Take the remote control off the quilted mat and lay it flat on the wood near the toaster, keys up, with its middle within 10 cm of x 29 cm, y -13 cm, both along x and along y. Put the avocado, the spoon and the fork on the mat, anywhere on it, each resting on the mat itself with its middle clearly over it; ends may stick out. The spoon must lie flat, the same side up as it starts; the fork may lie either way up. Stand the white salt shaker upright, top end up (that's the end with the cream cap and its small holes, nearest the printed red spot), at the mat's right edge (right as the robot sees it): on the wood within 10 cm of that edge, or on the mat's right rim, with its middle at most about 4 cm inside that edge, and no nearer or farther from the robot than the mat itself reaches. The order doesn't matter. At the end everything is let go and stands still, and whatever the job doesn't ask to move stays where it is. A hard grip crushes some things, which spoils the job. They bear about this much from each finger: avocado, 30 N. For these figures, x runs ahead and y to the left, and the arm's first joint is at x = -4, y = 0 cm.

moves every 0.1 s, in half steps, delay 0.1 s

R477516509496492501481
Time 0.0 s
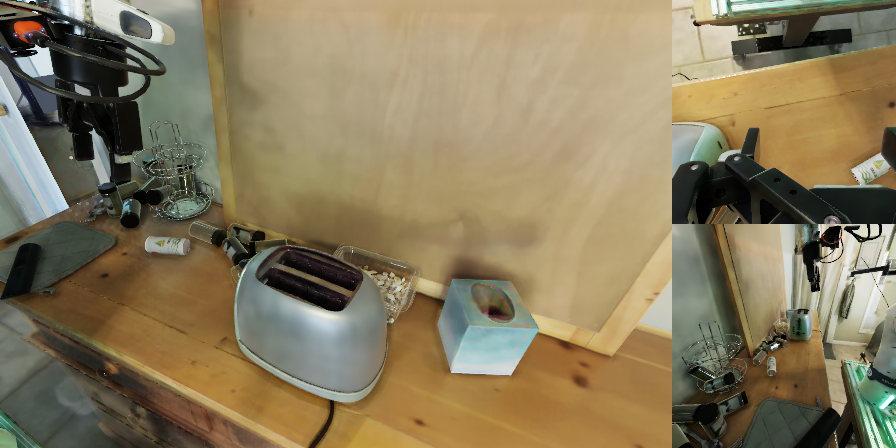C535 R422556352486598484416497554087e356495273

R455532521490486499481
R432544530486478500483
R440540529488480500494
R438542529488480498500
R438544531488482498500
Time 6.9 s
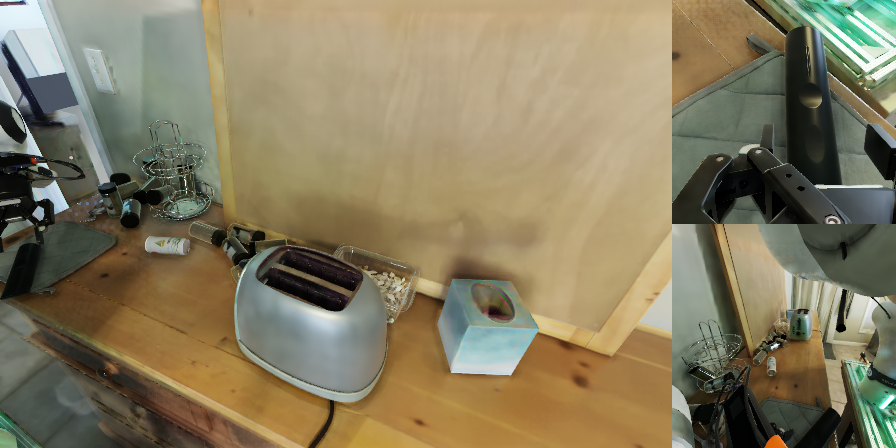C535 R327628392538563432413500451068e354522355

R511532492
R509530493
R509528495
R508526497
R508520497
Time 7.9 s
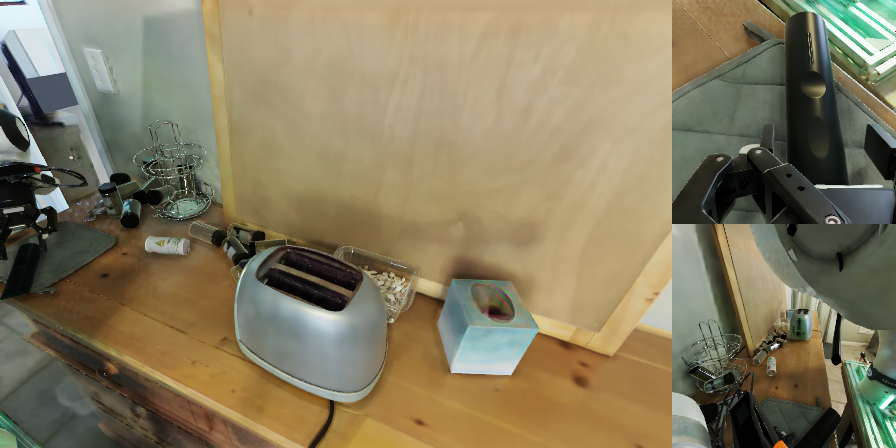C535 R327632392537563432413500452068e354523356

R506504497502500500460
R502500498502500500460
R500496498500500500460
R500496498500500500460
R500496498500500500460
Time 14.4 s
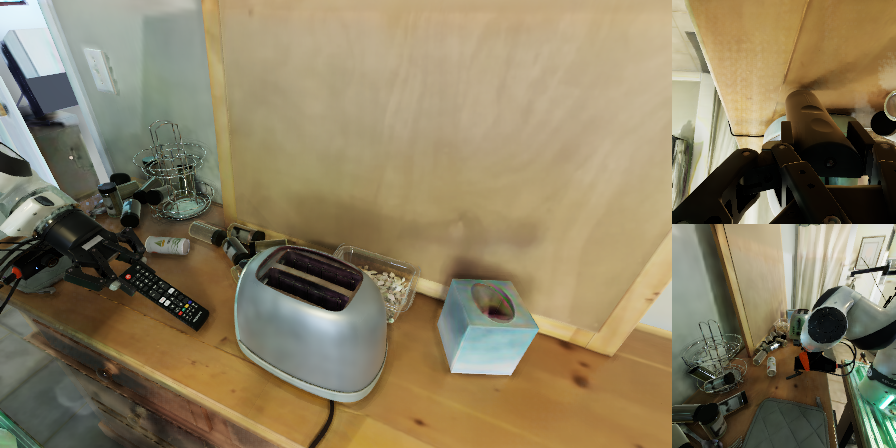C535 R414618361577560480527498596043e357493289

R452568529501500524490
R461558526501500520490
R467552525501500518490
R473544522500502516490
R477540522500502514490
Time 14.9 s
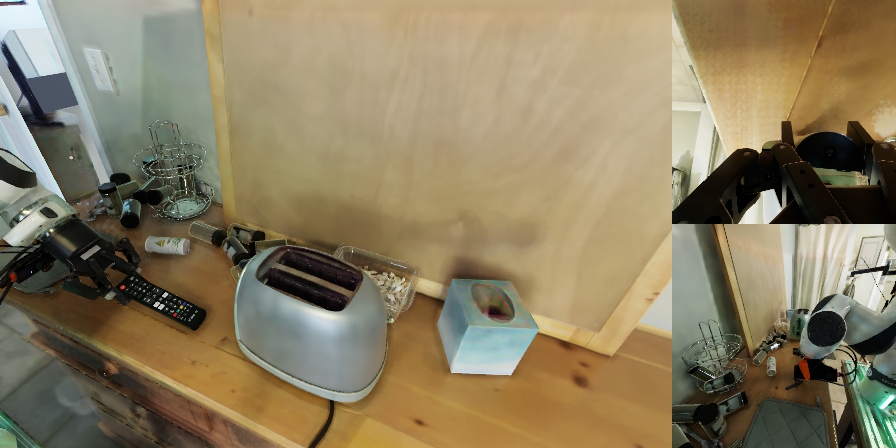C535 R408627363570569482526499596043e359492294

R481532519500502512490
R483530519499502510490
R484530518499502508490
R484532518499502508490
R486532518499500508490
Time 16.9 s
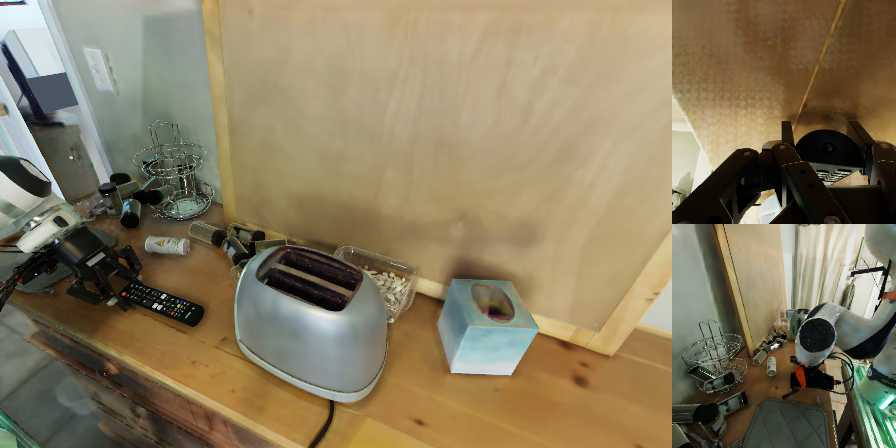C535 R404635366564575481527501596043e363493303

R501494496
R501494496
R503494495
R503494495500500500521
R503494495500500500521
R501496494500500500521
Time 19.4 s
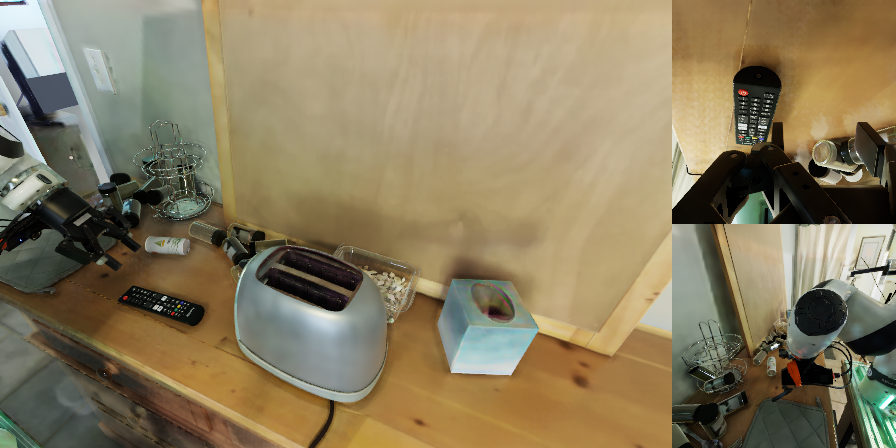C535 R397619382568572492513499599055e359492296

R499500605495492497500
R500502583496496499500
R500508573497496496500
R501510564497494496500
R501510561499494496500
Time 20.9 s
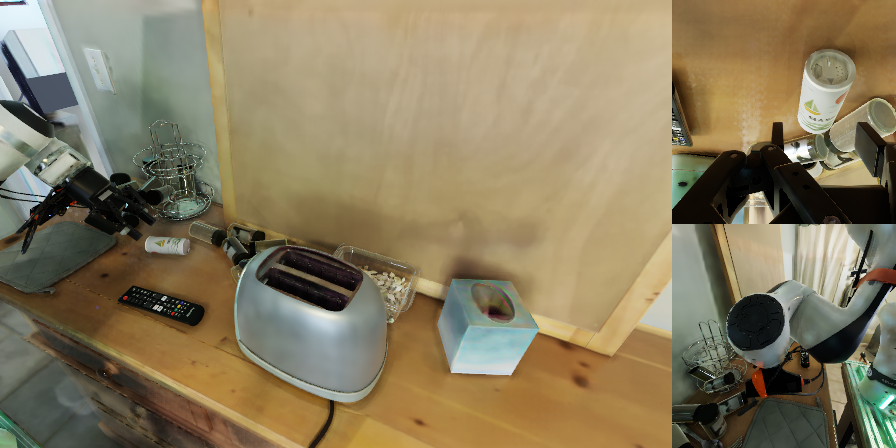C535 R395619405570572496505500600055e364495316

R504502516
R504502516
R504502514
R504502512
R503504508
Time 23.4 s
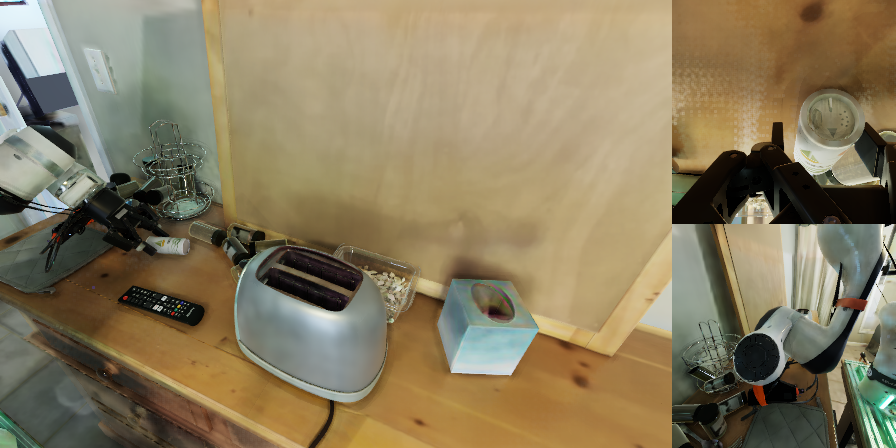C535 R399632407572569496505500600055e369500328

R501514506
R501512506
R501510506
R501510504
R501508504500498502460
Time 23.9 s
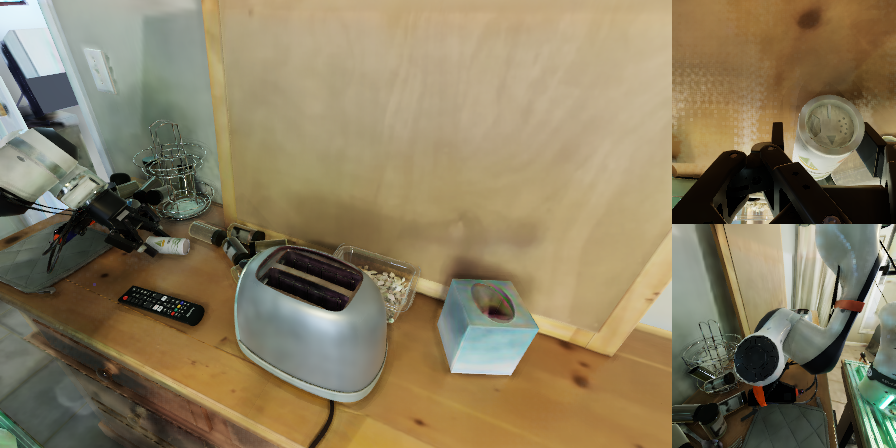C535 R400633407571570496505500600055e369500329

R500506500500498500460
R498502500498498500460
R496500499500498500460
R496500499500500500460
R496500499500500500460
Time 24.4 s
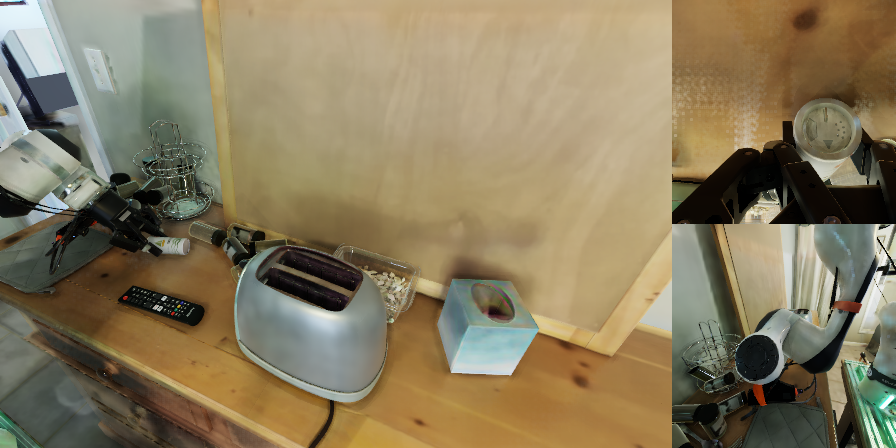C535 R400634408571571497505500600042e370500329

R496500499
R496500499
R496500499
R496500499
R496500499
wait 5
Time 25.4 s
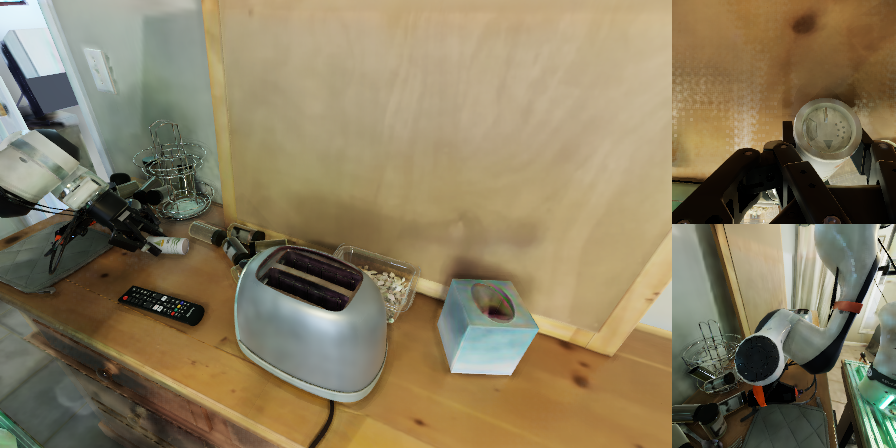C535 R400634408571570497504500600041e369500328

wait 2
R487484494494496515490
R473468492490490530490
R452452479486486542490
R444436464487482546490
R441432444486480544490
R440434432488478544490
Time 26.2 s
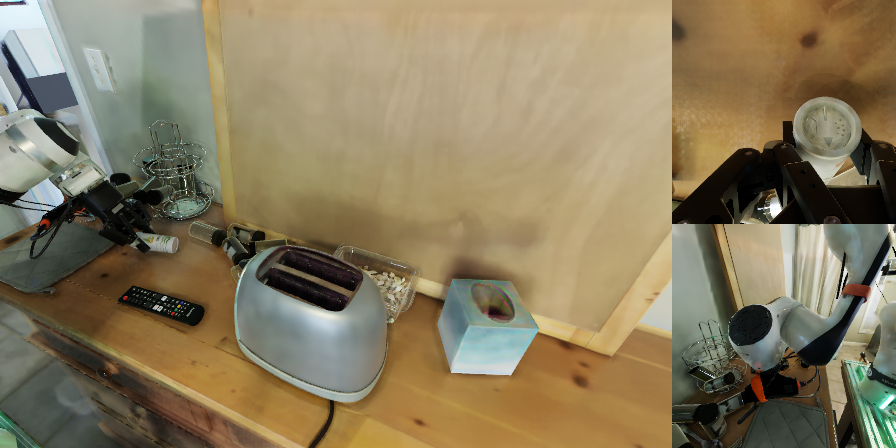C535 R392631407555584495500506600041e368497321

R448444435488478544490
R459454443488478544490
R467462452489478546490
R472466460489478548490
R472470464489478548490
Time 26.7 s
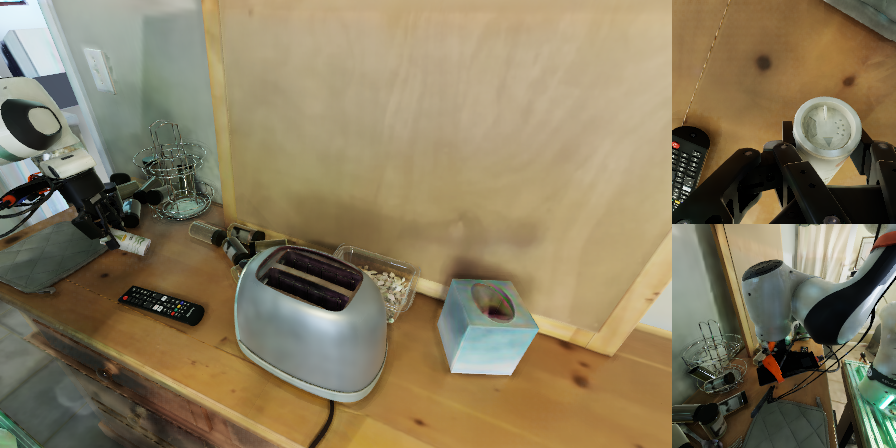C535 R380624398528596492487512598041e363493305

R469470466489478548490
R464470463487478548490
R460468461485476549490
R458468462485476551490
R458468464485478553490
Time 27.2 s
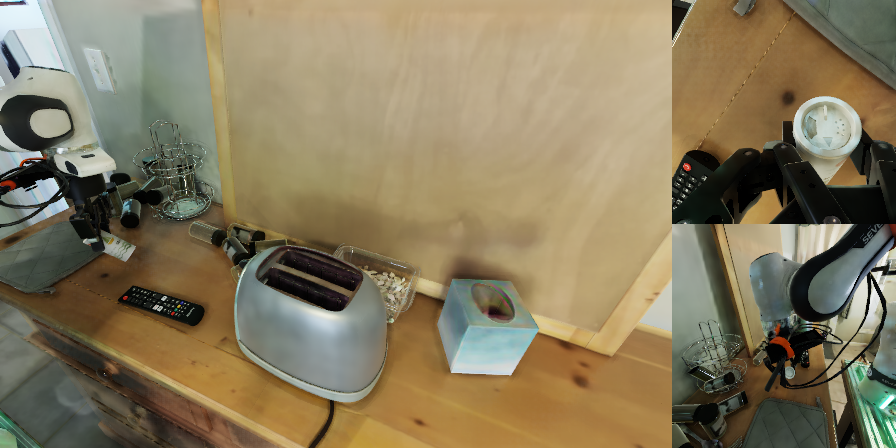C535 R375621392500599486473513595041e363492301

R460472463485478553490
R463476465487478552490
R473480478492482540490
R475488483490484540490
R478494485488482544490
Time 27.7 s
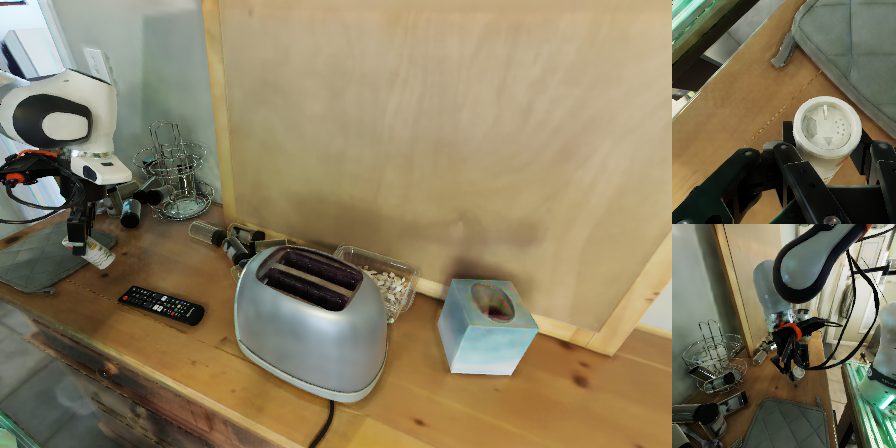C535 R369618385475594477460511591041e365492301

R480498489487480550490
R485500496486480555490
R490502501486480557490
R493502505484482559490
R496504511489486546490
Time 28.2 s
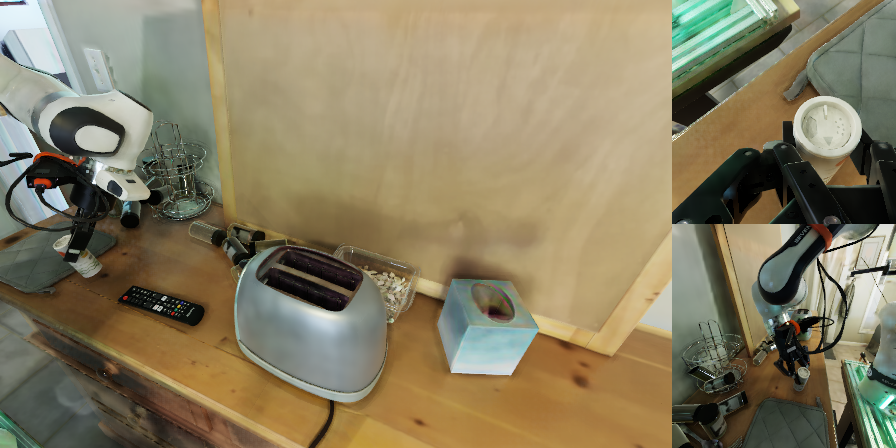C535 R365620381453582467449506586041e370494310

R498506512493490533490
R498504514497492523490
R496496511498494516490
R495492509500496512490
R495492507501498510490
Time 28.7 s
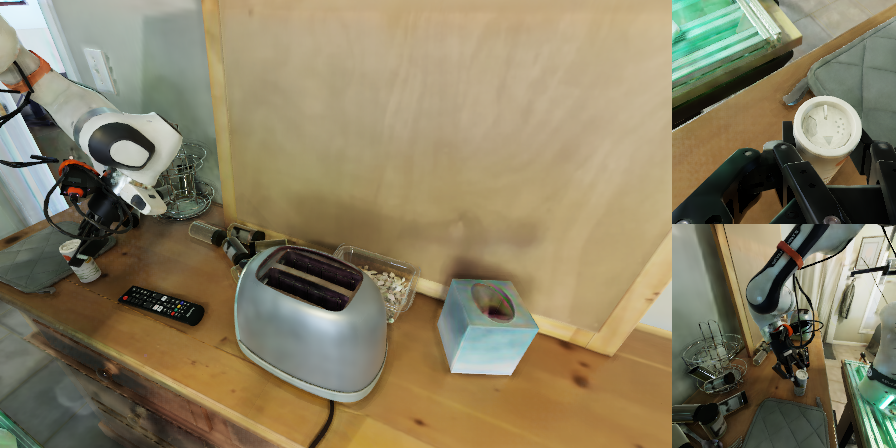C535 R366623382444573460445503583041e375497321

R497492507501498508490
R497492505501498508490
R497492505501498508490
R497492505501498508490
R497492505501498508490
R499492504
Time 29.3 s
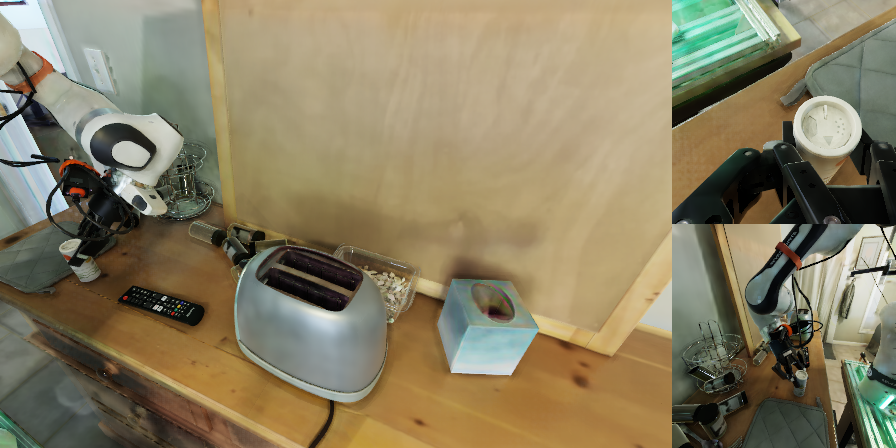C535 R365623382443572460444501583041e375498322

R500492502
R500494502
R500496500
hold
hold
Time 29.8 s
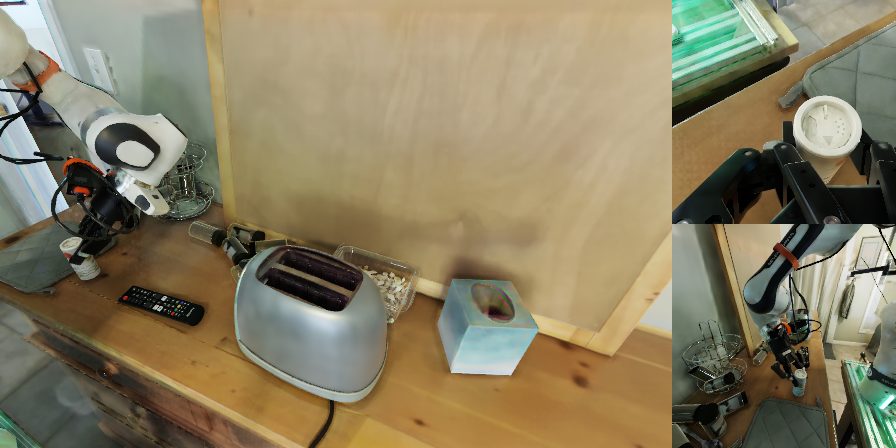C535 R365622383441571460443500582041e376498322

hold
R498500498500500498533
R500500498500500498533
R500500498500502498533
R502500498500502498525
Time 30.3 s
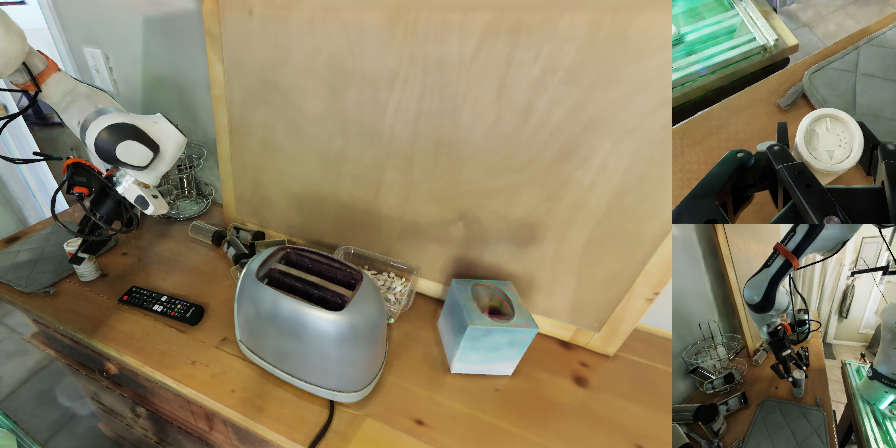C535 R365622383441570460443499582054e376498322

R502500498500502498515
R500500498500502498506
hold
hold
hold
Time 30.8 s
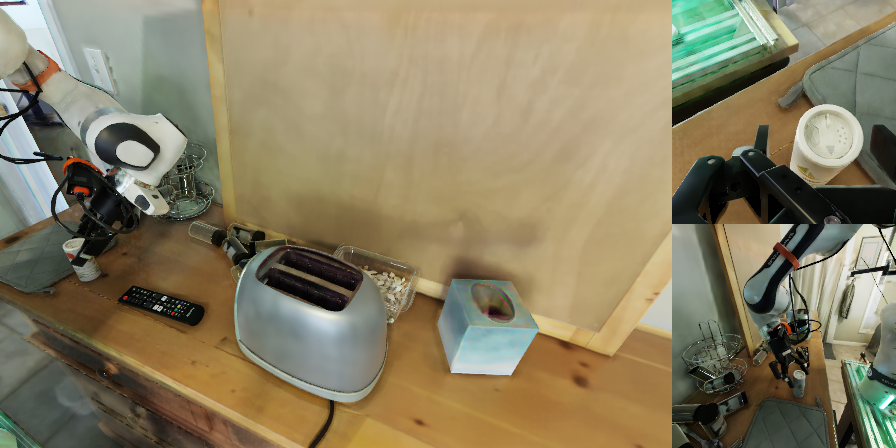C535 R365622383441570460443499582075e376498322

hold
hold
hold
hold
hold
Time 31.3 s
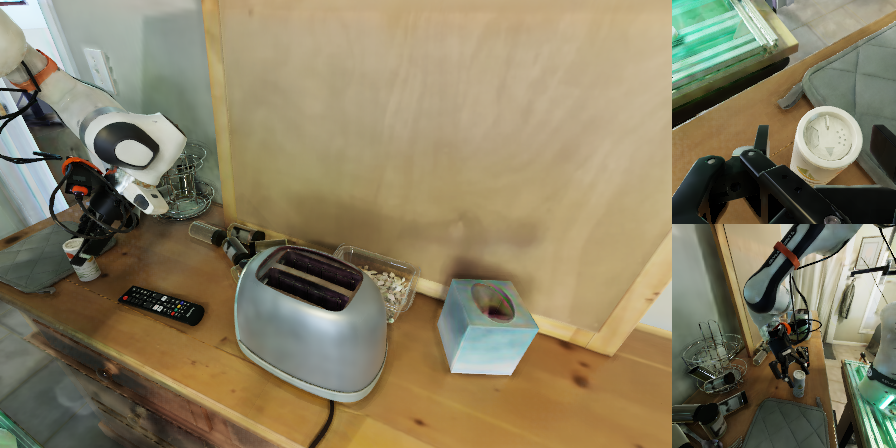C535 R365621382441571460444500583075e376498322

hold
R516466514509488495500
R534430527521476491500
R534398550526468486500
R525378563528462486500
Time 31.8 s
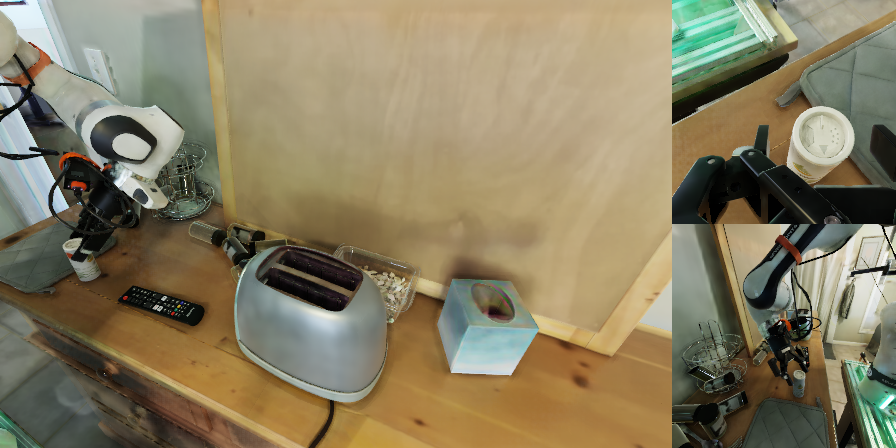C535 R366618385444574462441498581075e375497320

R497380579524462486500
R475394593522464487500
R465422592517468489500
R464444586511472490500
R469460581505476491500
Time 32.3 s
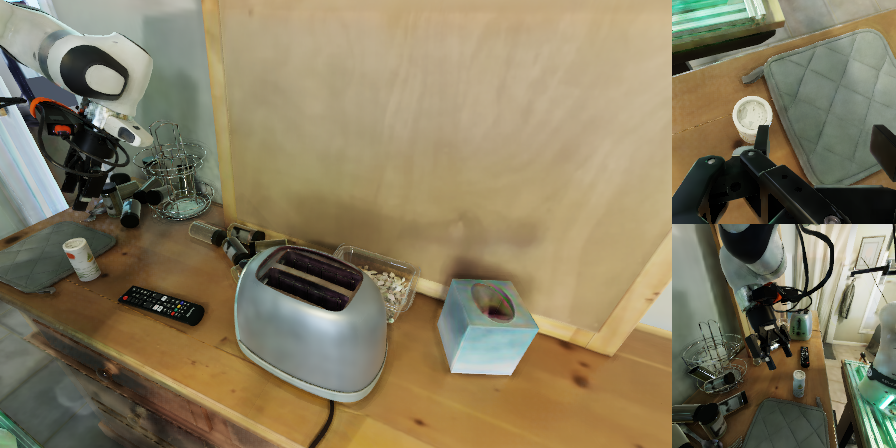C535 R363598398456584468429489570075e370495313

R487478561501482494500
R485486567499484494500
R482490573499484494500
R474488585501484492500
R480492568499486494500
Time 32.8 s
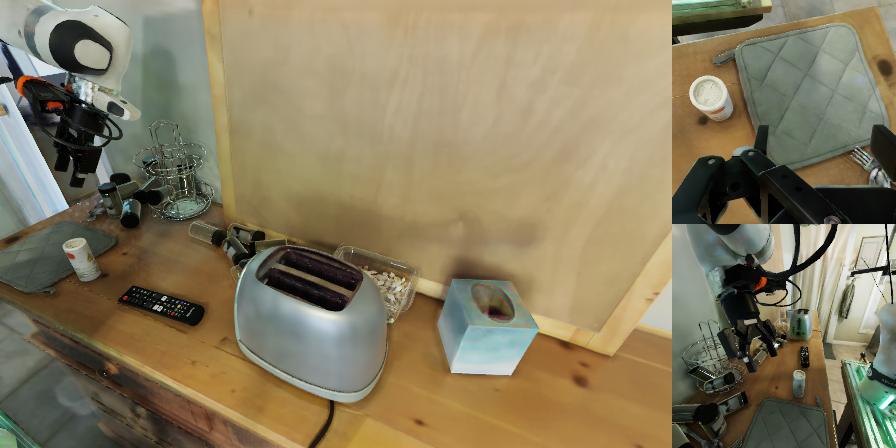C535 R356591410461587470423487562075e369496318

R478494570499486492500
R477496576501484492500
R470496587503484492500
R478500570499486492500
R476508574501486492500
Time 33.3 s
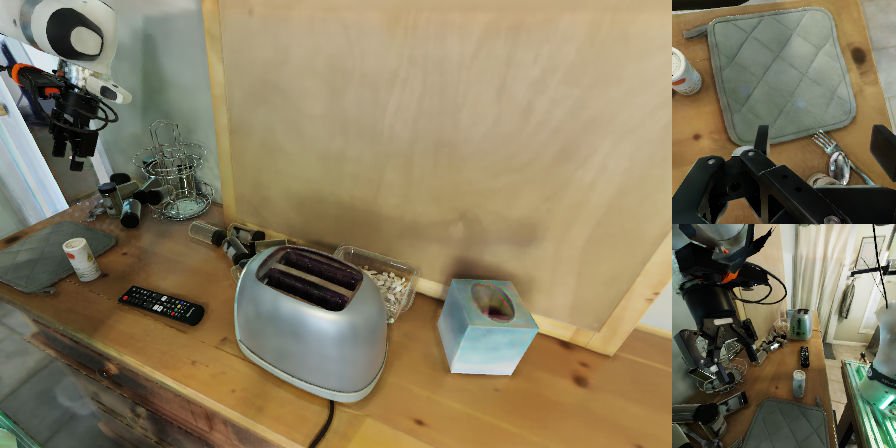C535 R348588423466590472418486556075e369499326

R475516578503484492500
R472520585505482491500
R467530592512474486500
R465540596520468483500
R463554596525462480500
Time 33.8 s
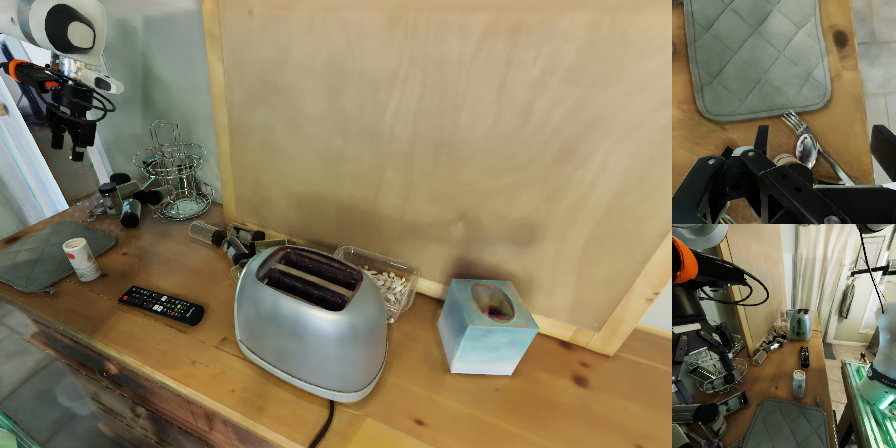C535 R341589434472593475413487547075e367503335

R465562594529458480500
R470572587530454482500
R476576584532452481500
R486582573530454482500
R494582559526458482500
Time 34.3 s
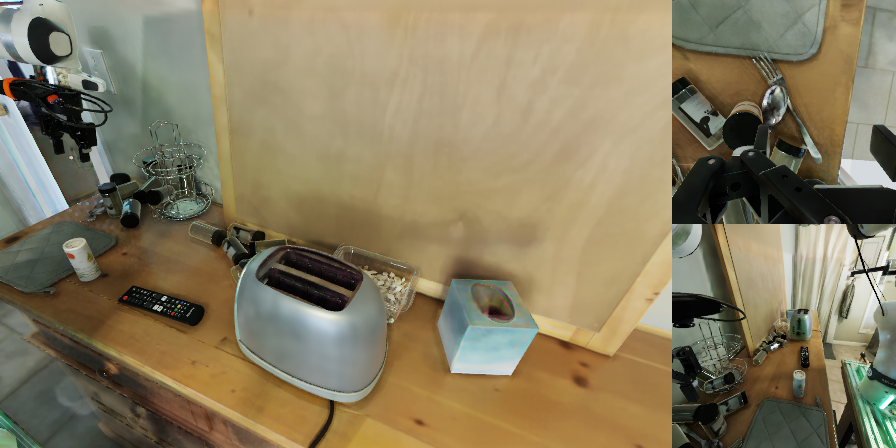C535 R332598449487599489404490525075e363507341

R502574542520464485500
R510566529516468486500
R517558522514472488500
R520550515510476488500
R520546511509478491500
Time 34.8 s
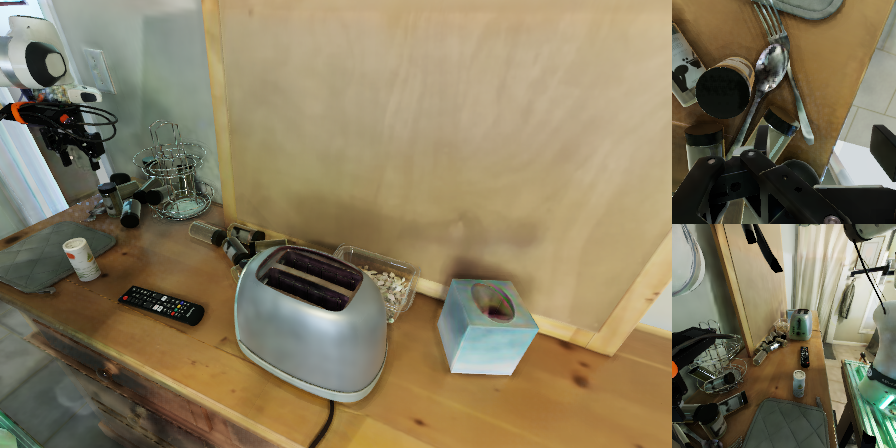C535 R330607455494600500401494510075e361509343

R518540510507480491500
R517538508507482491500
R517536508507482491500
R517536508507482491500
R515532506505484491500
